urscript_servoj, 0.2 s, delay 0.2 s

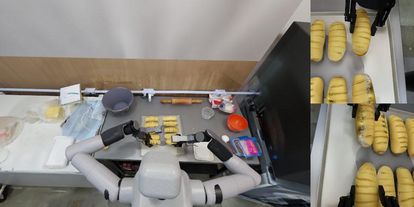R joints 39 69 -34 -130 23 40 62, 327 -96 83, 20 58 -79, 96 5 27, 40. L joints -95 59 89 -124 -55 59 -46, 319 71 77, 3 -43 -90, -100 -7 0, 45. Camera -60 29 1018, 62 2 -78, 3 -100 0
servoj([0.6818, 1.1964, -0.5932, -2.2746, 0.4048, 0.7060, 1.0891]) # right
rq_move(110) # right
servoj([-1.6527, 1.0310, 1.5517, -2.1643, -0.9626, 1.0351, -0.8004]) # left
rq_move(94) # left

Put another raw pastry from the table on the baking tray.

servoj([0.6567, 1.1992, -0.6024, -2.2727, 0.3959, 0.6827, 1.0601]) # right
rq_move(130) # right
servoj([-1.6309, 1.0303, 1.5612, -2.1644, -0.9543, 1.0155, -0.7769]) # left
rq_move(113) # left
